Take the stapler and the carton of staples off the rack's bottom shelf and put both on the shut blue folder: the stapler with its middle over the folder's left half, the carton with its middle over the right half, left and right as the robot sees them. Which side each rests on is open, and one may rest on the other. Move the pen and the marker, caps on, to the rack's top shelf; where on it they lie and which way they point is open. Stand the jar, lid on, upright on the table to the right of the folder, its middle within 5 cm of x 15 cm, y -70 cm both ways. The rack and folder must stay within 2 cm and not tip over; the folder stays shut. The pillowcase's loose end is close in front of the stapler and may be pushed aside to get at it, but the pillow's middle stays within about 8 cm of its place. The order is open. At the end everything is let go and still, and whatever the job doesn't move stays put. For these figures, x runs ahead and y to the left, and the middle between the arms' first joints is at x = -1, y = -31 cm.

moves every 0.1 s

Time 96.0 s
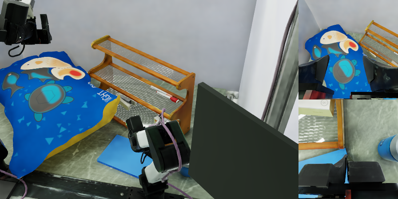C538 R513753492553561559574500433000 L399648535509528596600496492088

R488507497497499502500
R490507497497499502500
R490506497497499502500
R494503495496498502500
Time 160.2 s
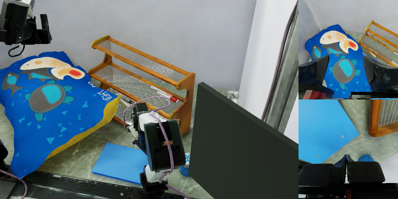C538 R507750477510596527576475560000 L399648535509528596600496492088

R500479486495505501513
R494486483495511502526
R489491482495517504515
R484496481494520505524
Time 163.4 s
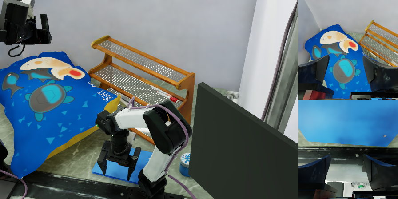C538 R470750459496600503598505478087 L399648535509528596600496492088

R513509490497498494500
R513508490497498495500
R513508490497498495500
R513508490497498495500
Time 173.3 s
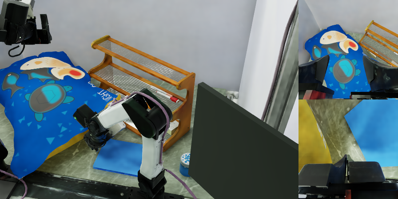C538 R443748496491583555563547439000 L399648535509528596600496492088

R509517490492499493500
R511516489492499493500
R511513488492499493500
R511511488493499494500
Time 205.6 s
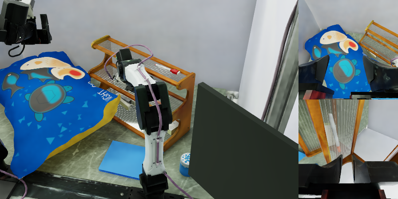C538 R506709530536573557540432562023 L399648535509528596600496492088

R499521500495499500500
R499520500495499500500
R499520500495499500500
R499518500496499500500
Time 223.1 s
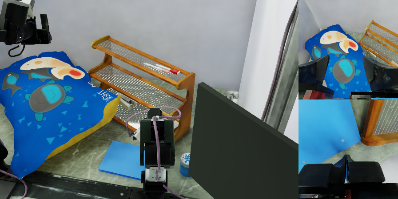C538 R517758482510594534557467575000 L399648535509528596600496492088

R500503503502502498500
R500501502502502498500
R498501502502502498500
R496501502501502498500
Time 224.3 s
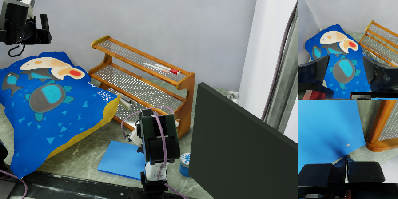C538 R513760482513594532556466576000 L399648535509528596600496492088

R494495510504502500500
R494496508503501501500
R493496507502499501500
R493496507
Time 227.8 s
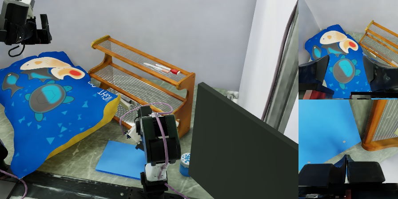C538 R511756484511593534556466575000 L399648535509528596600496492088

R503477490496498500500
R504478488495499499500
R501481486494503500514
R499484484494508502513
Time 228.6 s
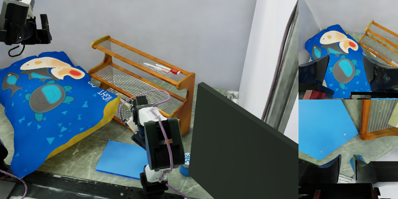C538 R506745481510595530570472566036 L399648535509528596600496492088

R481500475493528506525
R482501475493529506515
R482500475493529506525
R480500476493528506515
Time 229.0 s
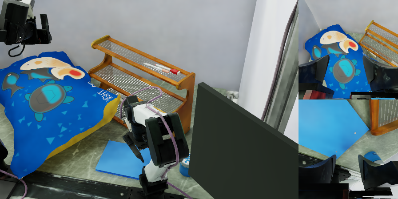C538 R498745477509597524585480549064 L399648535509528596600496492088

R479500475492528507525
R478501475492527507515
R477501474491527508514
R476502474491527508505
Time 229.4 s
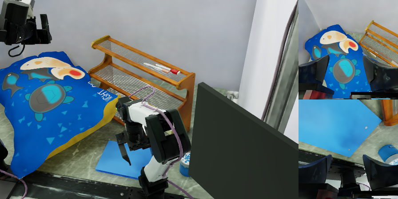C538 R490745473506598518595489528085 L399648535509528596600496492088

R478503473490527507500
R480504473489526505500
R481506472489526504500
R482506471489525503500
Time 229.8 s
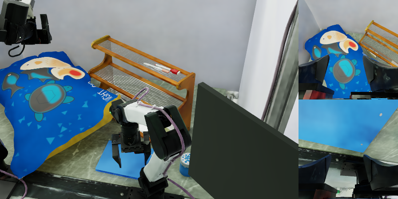C538 R483746468503599511600497507087 L399648535509528596600496492088

R483506471489525503500
R485507471488525503500
R492507476489519501500
R494510478490515500500
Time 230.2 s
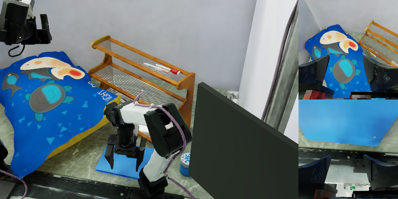C538 R476746465498600506599502487087 L399648535509528596600496492088

R496513479491512500500
R499512481492508499500
R503515484494505499500
R505515488496502498500
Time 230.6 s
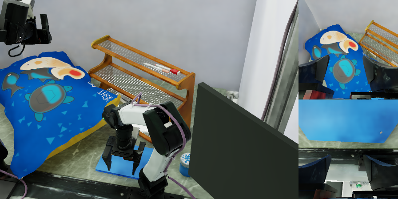C538 R474748463497600503598504479087 L399648535509528596600496492088

R505517490497500498500
R506515490497500498500
R509514488496499497500
R513513486495499495500
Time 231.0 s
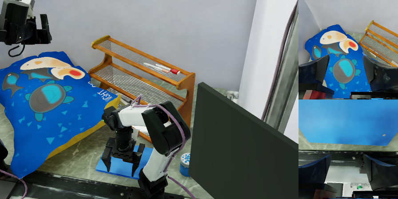C538 R473750463496600504598505479087 L399648535509528596600496492088

R515512485494498494500
R514511485494498494500
R513510486495498495500
R513509487496498495500
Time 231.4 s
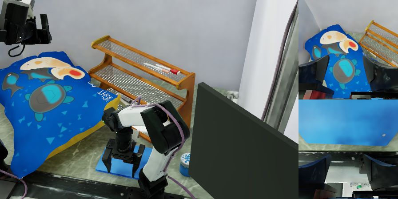C538 R474751463497600503598503479087 L399648535509528596600496492088

R513508487496498495500
R513508487496498495500
R511506489496498496500
R508504492498498497500
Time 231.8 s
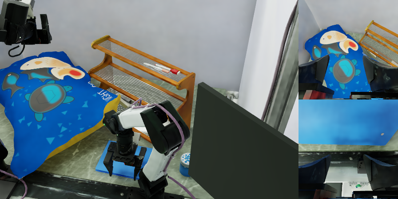C538 R476753460499600500598501480087 L399648535509528596600496492088

R505501497
R504500498
R503499499
R502499499
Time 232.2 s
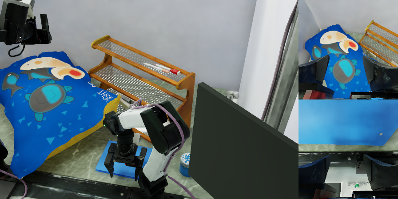C538 R476753460500600500598500481087 L399648535509528596600496492088

hold
hold
hold
hold
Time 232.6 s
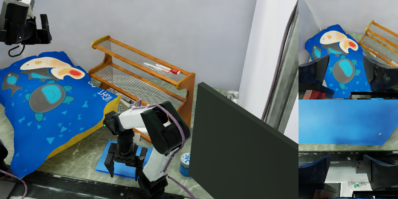C538 R477753460501600500598499481087 L399648535509528596600496492088

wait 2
R499501501
R499503501
R499505502
R499508502
R499507504
R498509505500501501500
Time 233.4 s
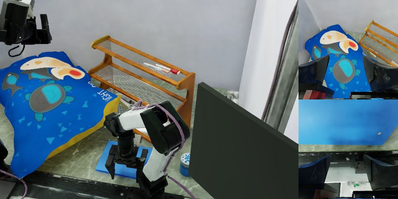C538 R478754459502600498598498481087 L399648535509528596600496492088

R497509507
R497510506
R497509506
R497509507
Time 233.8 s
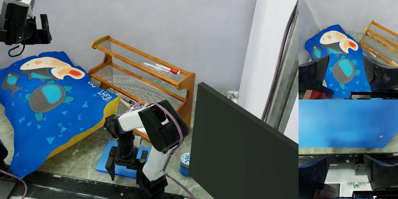C538 R478756459502600498598498482087 L399648535509528596600496492088

R497507507
R498505507
R498503508
R499503509
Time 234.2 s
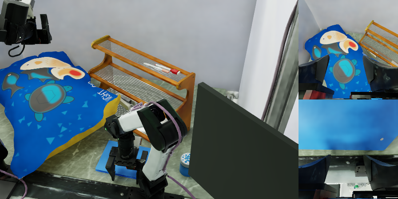C538 R478758460502600498598498481087 L399648535509528596600496492088

R500502510
R500502512
R500501512
R499501513
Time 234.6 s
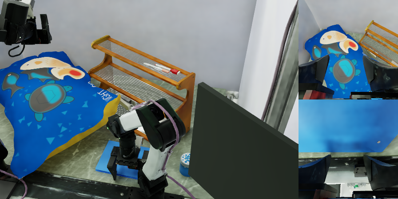C538 R479758461502600497598497481087 L399648535509528596600496492088

R498500515
R497499516
R497498517502501502500
R496497517503501503500
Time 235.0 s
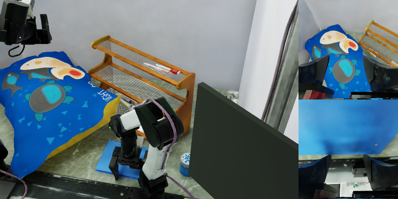C538 R481759461503600496598496481087 L399648535509528596600496492088

R494497518503501503500
R493496518504500503500
R492496517504500503500
R492496516504500503500
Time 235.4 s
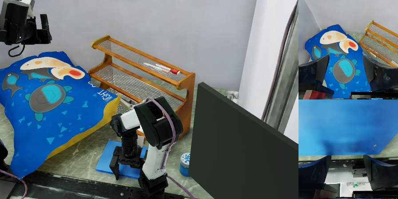C538 R481759462503600496598496481087 L399648535509528596600496492088

R492496516504501503500
R492496516504501503500
R492496516504501503500
R493497514504501503500
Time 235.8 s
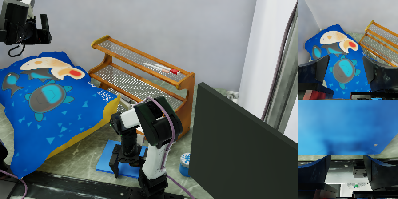C538 R480758464502600497598497480087 L399648535509528596600496492088

R495498509502500502500
R497499506
R497499506
R497500505
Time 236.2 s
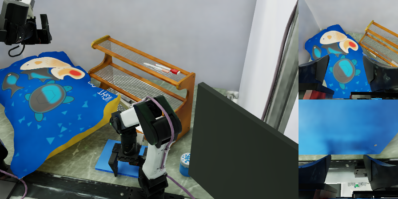C538 R480758465501600497598498480087 L399648535509528596600496492088

R498500504
R499500504
R499500504
R499500503
R499500503
R499500503
R499500503
R499501503
R499500503
R499500503
R499500503
R499501503
R499501502
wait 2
R500500500
R500499498
R500497495500501499500
R501495491499502499500
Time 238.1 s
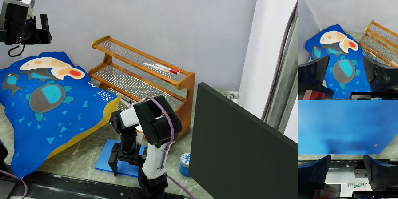C538 R479758465501600498598499481087 L399648535509528596600496492088

R501493490
R501491489
R503486486497502498500
R505481482495502497500
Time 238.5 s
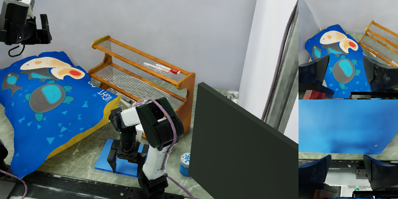C538 R478755468498600504598503481087 L399648535509528596600496492088

R508476478492502496500
R511472473490502495500
R514473472489501493492
R516475472489500492492
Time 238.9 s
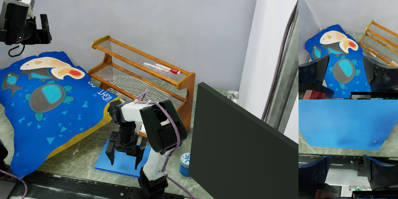C538 R476748471496600508598505481083 L399648535509528596600496492088

R520482480494494489480
R523488487497488487486
R524495497502483485477
R523498505505480485486
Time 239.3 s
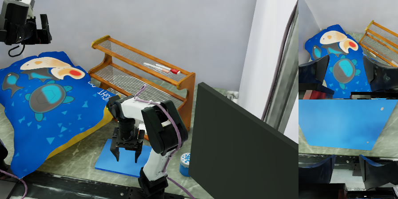C538 R479744474503599514600499491059 L399648535509528596600496492088

R522500509508479484476
R521501512509478484485
R521501512509479483478
R523501510508479482487
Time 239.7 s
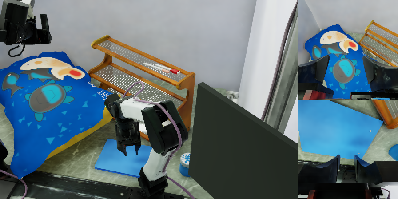C538 R483743483509595530599487510032 L399648535509528596600496492088

R525501508507481480479
R527502506506482479487
R527503505506482477482
R527503505505482477490
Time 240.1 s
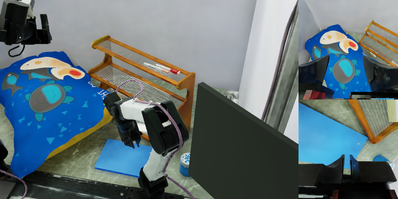C538 R487742490517588545593470523008 L399648535509528596600496492088

R526501506506483476488
R525500507506484476500
R526499506506485475500
R526498505505486474500
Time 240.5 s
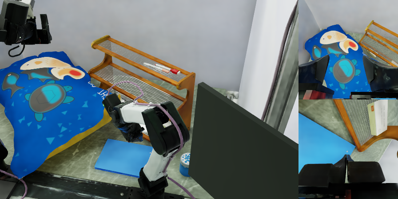C538 R492740497525578558581451532000 L399648535509528596600496492088

R525496504505488473500
R524495504505488472500
R523495503505489472500
R524495502505490471500
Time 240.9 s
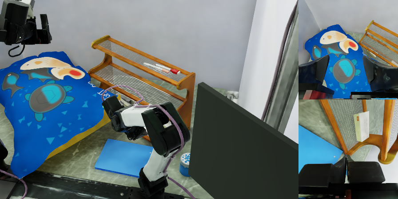C538 R496737502533565568563431535000 L399648535509528596600496492088

R524493500504493470500
R523492498504494470500
R522490497504496470500
R522492495503497469500
